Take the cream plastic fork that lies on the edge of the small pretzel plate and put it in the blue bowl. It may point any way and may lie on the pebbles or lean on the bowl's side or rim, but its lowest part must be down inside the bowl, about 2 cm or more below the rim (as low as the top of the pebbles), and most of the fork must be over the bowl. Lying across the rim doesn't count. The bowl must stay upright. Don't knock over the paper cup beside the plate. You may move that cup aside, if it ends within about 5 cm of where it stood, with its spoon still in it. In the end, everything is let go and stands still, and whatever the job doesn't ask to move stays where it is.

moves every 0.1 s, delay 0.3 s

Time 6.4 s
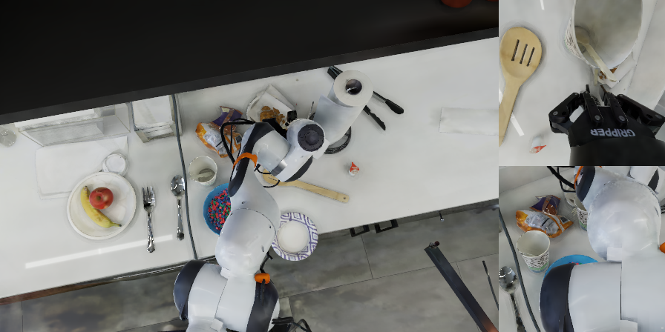C575 R534804364495592540486460590029e488707237

R501512511
R501509508
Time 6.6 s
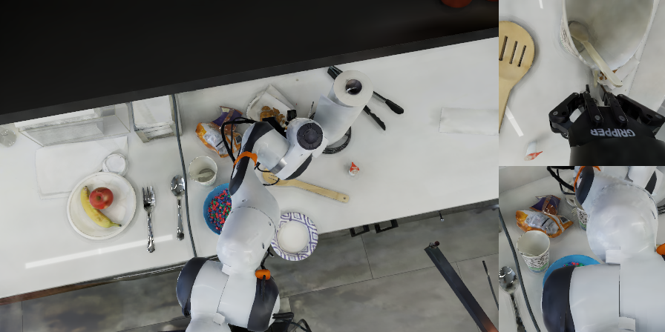C575 R534807367496591540486459590029e488711239

R501508507
R500508506
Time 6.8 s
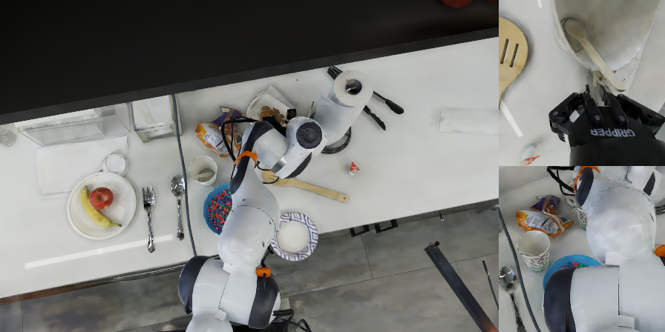C575 R534808368496591541486459590029e489714240

R500508505
R499509504
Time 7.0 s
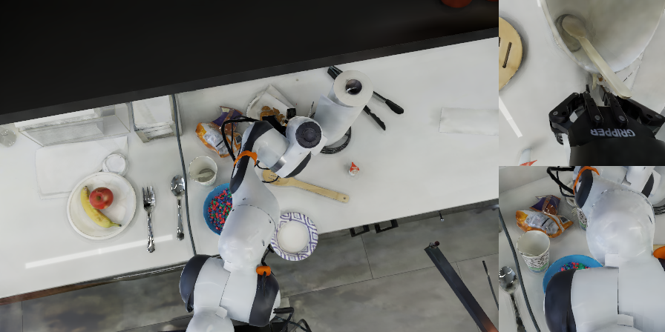C575 R534810369496591541486459590029e489716240

R499508503
R500505502
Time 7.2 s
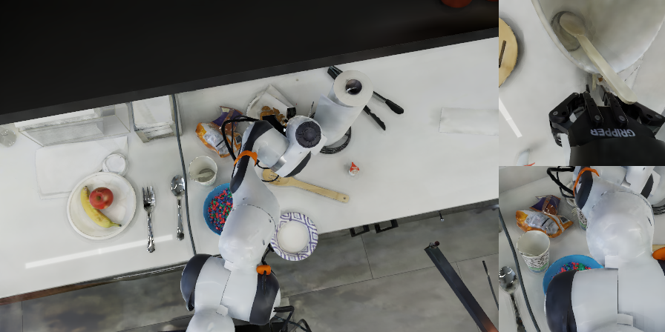C575 R534811370496591542486458590029e489718241

R500503500
hold
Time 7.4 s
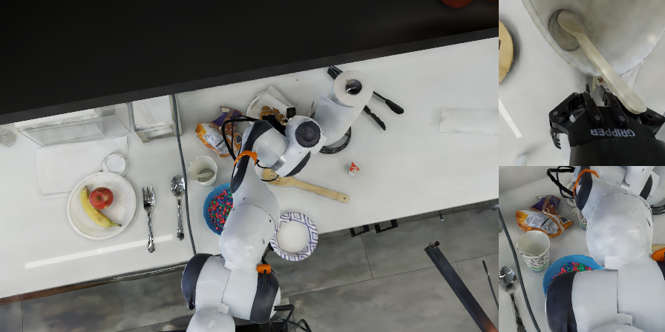C575 R534812371496591542486458590029e489719241

hold
R499500498
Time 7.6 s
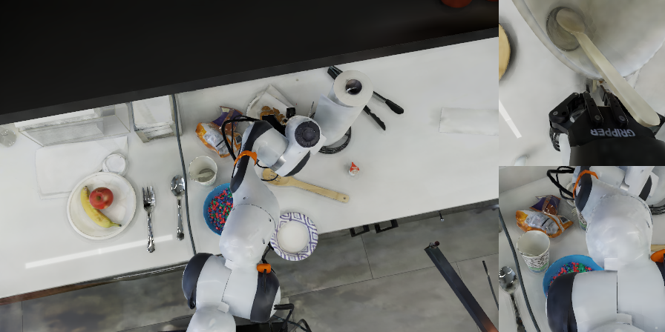C575 R534813372496591542486458590029e489720241

hold
hold
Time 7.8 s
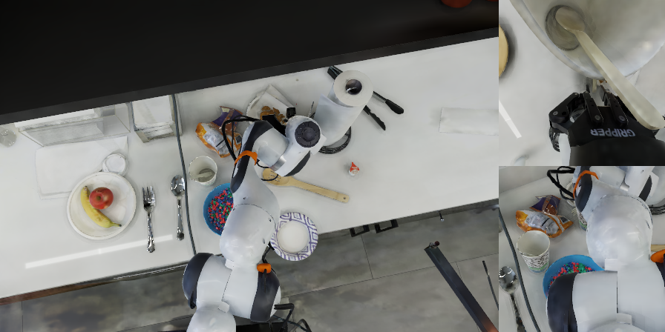C575 R534813372496591542486458590029e490721241

hold
hold
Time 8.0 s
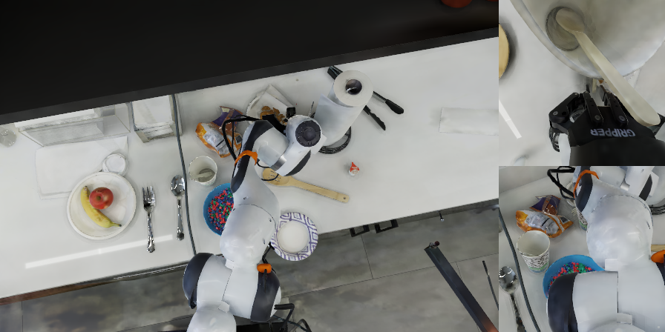C575 R534813372495591541486458590029e490721241

hold
hold
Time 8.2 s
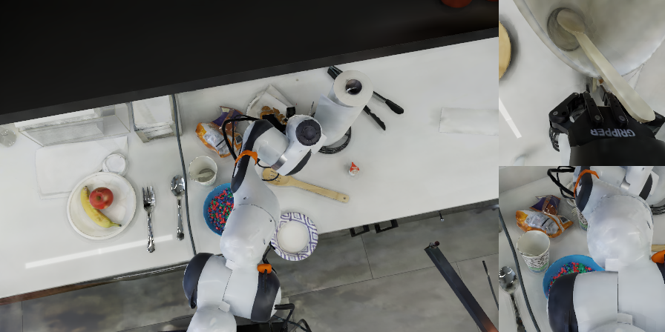C575 R534813371495591540485459590029e490721241

hold
hold
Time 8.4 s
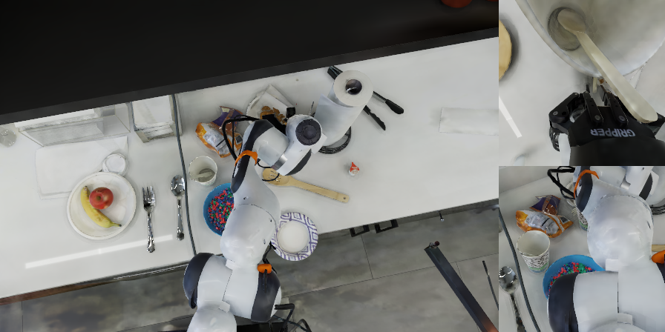C575 R534813371495591540485460590029e490721241

hold
R500499500500500500470
R500499500500500500470
R500499500500500500473
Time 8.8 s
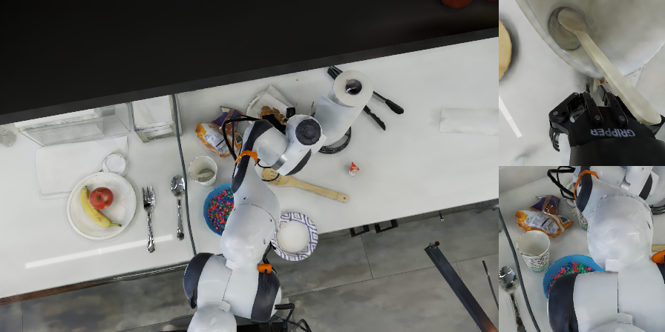C575 R534813371495592540485460590029e490721241

R500500500500500500484
R500500500500500500490
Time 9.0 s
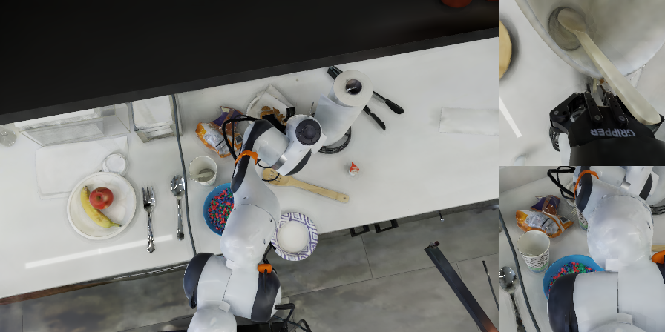C575 R534813371495592540485460590021e490721241

R500500500500500500490
R500500500500500500490
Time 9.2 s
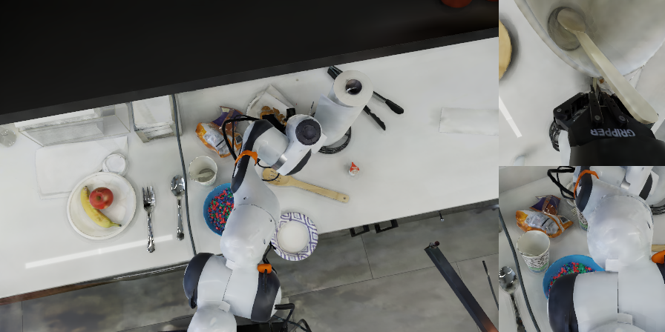C575 R534813371496591540485460590009e490721241

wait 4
R500493500
R500486501
R501470501500505500490
R502456501500510500490
R503441498499512500490
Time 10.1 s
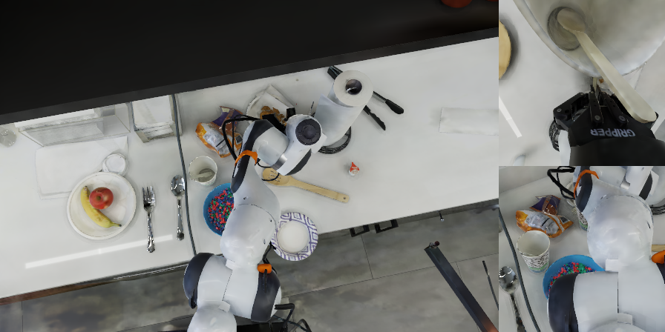C575 R534813372496591540485460590009e490721241

R501432496499512500490
R498425490498508500490
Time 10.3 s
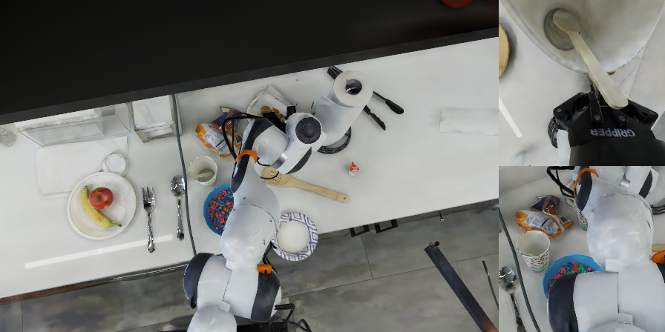C575 R534810373496591541487459590009e490720241

R496423484498505500490
R491427470496503498490
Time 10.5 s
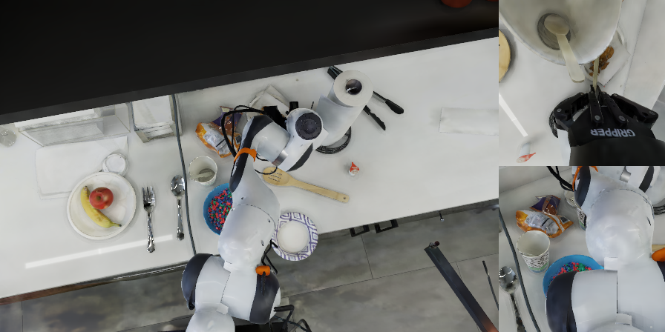C575 R535802374499591542493458591009e489717241

R487432457494502497490
R481451447493502497490
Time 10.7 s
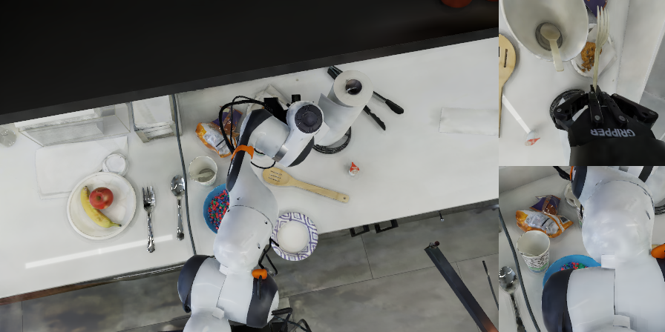C575 R535791374500591542496458591009e488713239

R477466441492502497490
R475478437492502497490
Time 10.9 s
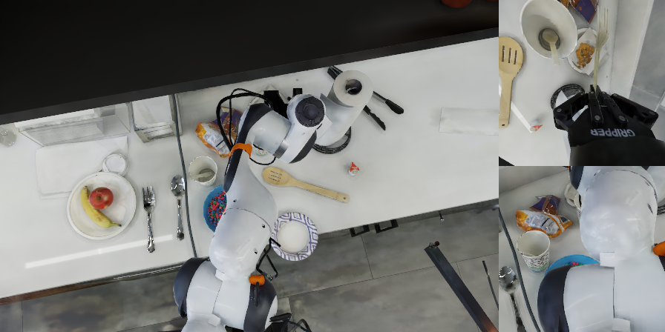C575 R535779373502591541497459591009e486706237

R480490447493502498490
R480495446494502498490
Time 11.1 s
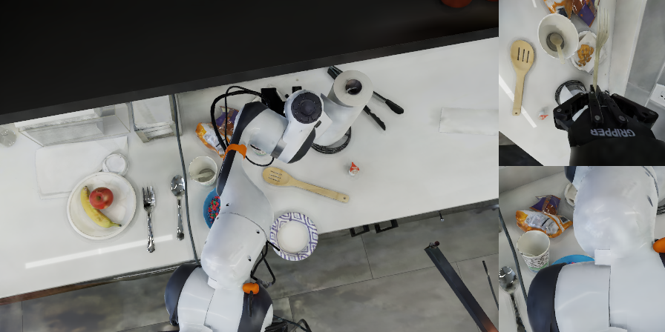C575 R534771368504592539496461592009e483699234

R480499444494502497490
R479500440493502496490
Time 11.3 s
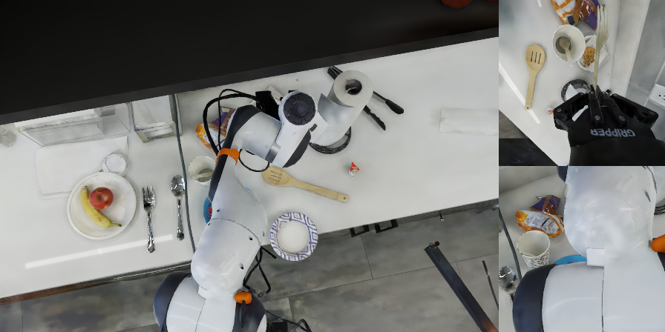C575 R532768364506593537496464593009e481693231

R481499452496502497490
R479500452496501496490
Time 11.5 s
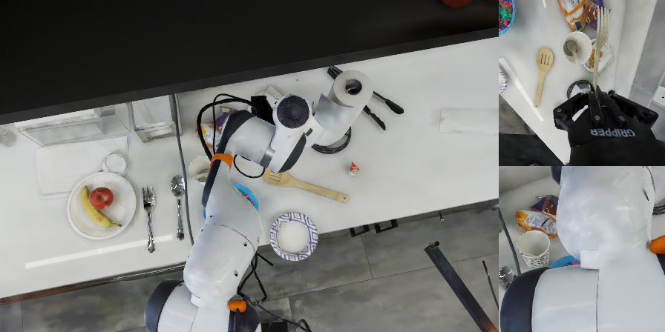C575 R529767357508594532496468595009e478687226

R479503450496501496490
R478506445495501495490
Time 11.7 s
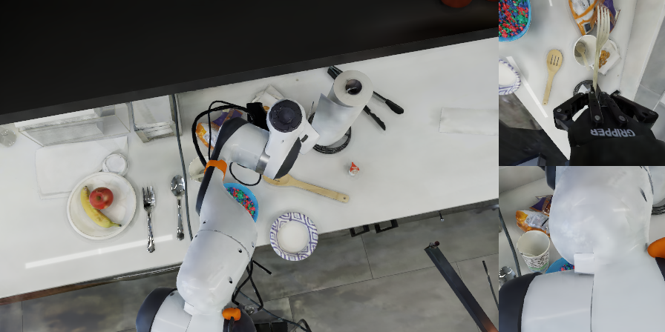C575 R527767350510596528497473596009e475683223

R481505454497501497490
R480507453497501497490
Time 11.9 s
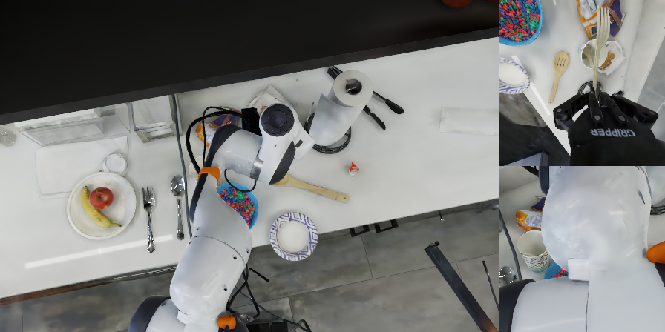C575 R525767345513596525497476597009e473680220

R480509452497501497490
R478512447496501496490
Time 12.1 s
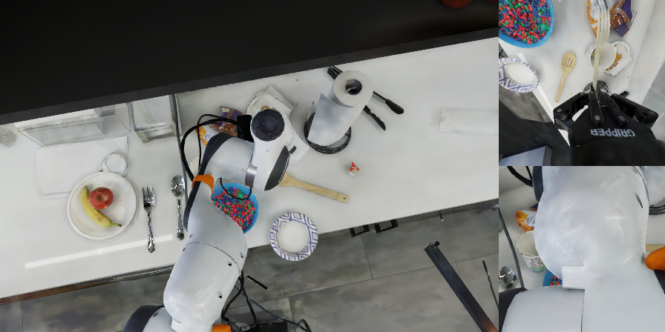C575 R522768339516596521497479598009e472677216

R480510457497500497490
R478512457498500498490
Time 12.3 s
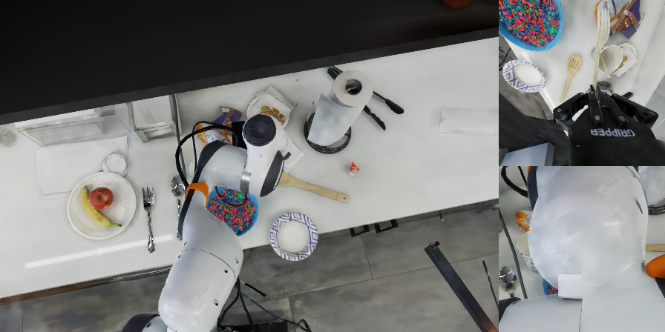C575 R521769334518597518497482598009e470674213

R478514455498500498490
R477518451497500498490
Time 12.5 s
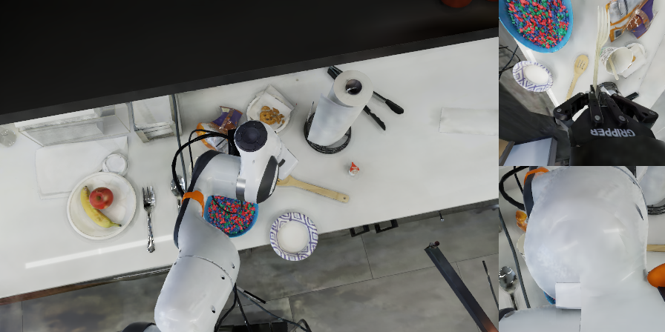C575 R519771328522597514498486599009e469672210

R480514459
R479517459499499500490
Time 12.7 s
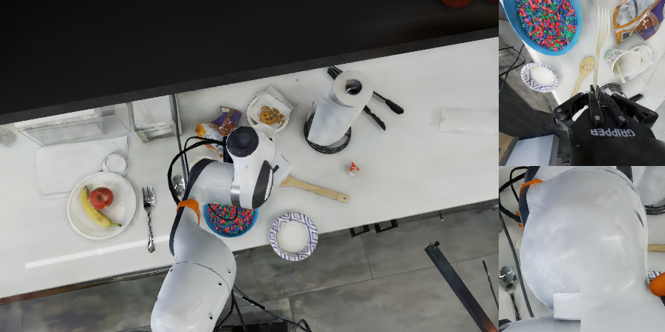C575 R517772323524596511498489599009e469670208

R479520459500499500490
R477525455499499500490
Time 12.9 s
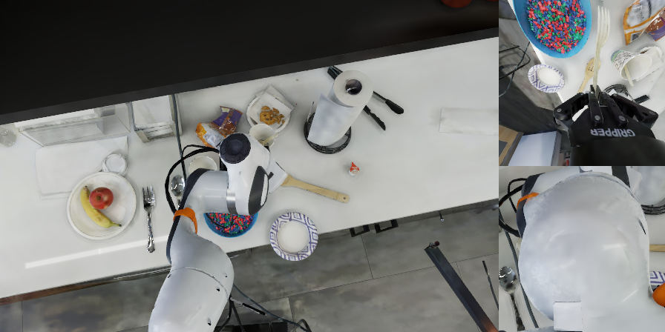C575 R515775318526596508499492600009e468669205

R479521463
R479523465
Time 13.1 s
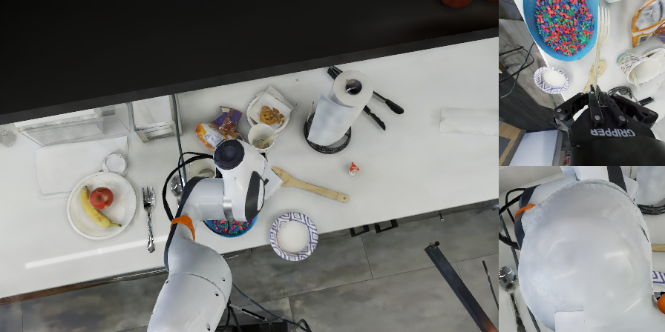C575 R513777313528596506499494600009e468668203

R481523469502498502490
R482524470
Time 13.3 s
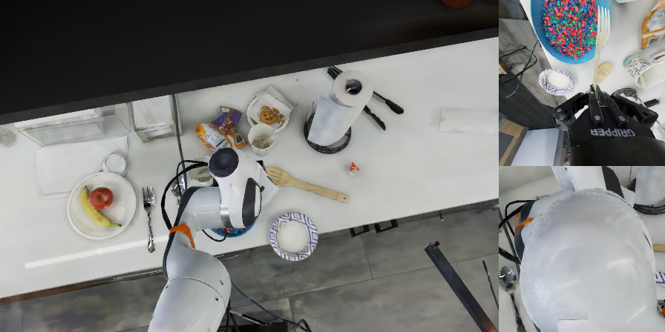C575 R512781308530595504499496600009e468667201

R484519475502499502490
R485518479502499502490
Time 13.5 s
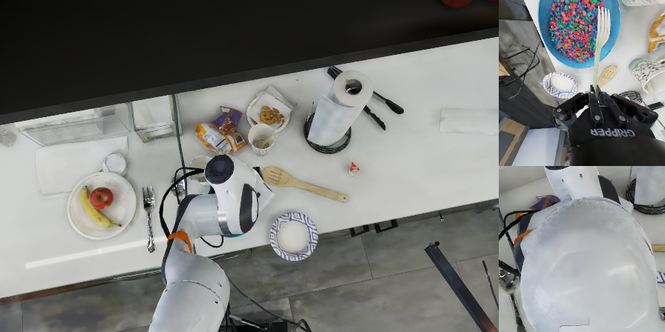C575 R510784305530595504499496600009e468666199

R487516483502499503490
R488515485502498503490
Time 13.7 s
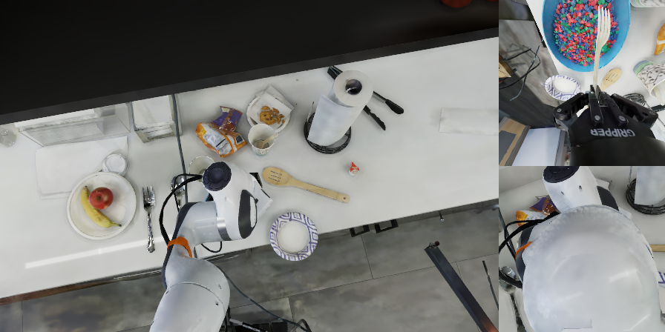C575 R509786302531595503499497600009e468666199

R489514487502498503490
R490512489502498502490
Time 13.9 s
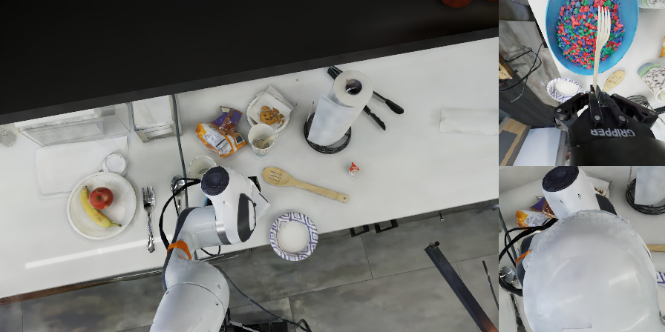C575 R508790300531595503500497600009e468666199

R491511491503498502490
R491512492503498502490
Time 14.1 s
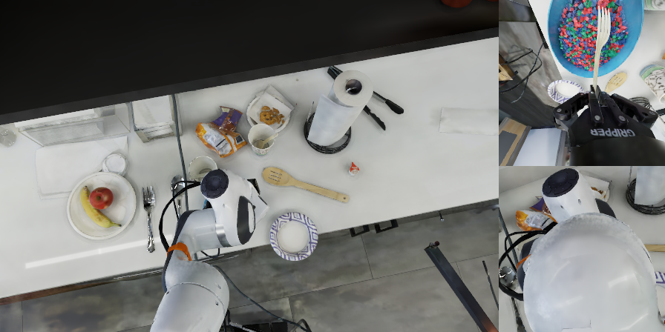C575 R507791298530595503499497600009e468666199

R491514493502499502490
R492515493502499502490
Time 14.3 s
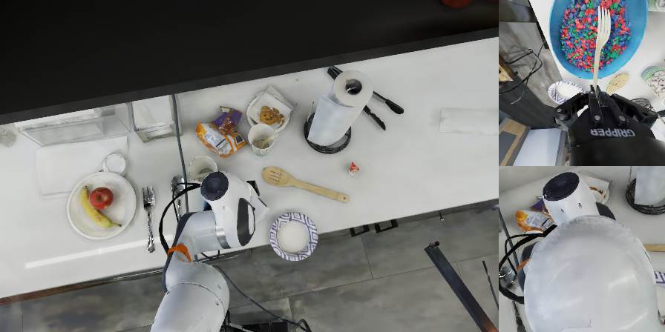C575 R507793298530595503499497600009e468666199

R493513494
R493510495502498502490
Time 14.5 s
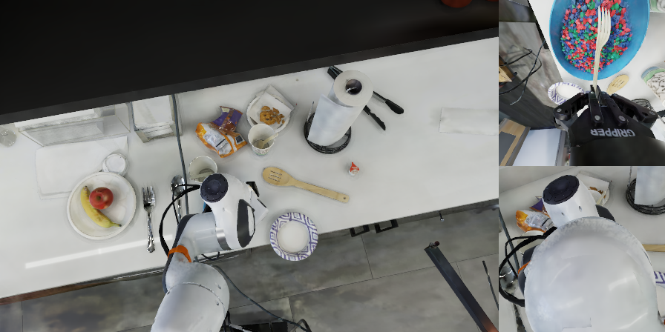C575 R507794297530595504499497600009e468666199

R493508495502499502490
R493506495502499502490
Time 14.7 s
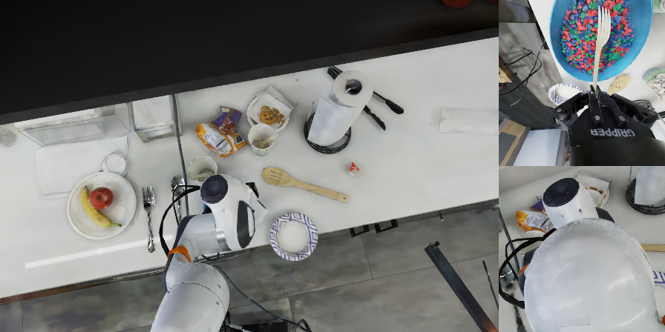C575 R507795297530595503499497600009e468666199

R493505495502499502490
R493505495502498502490
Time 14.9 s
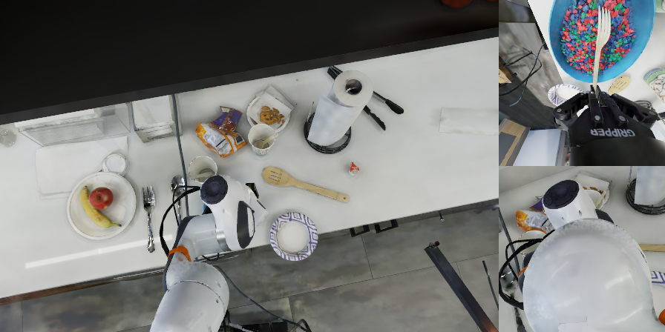C575 R507796297530595503499497600009e468666200

R494505495
R494503495
